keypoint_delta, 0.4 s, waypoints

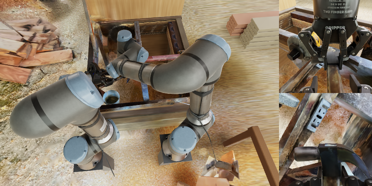R -127 911 623, -13 99 -11, 58 -1 -81, 32. L -185 875 589, 70 54 47, 58 -4 -81, 56. Camera 1011, -2 88 47, 100 2 0

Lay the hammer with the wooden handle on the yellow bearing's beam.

R543507498528500475500502537 L456420468
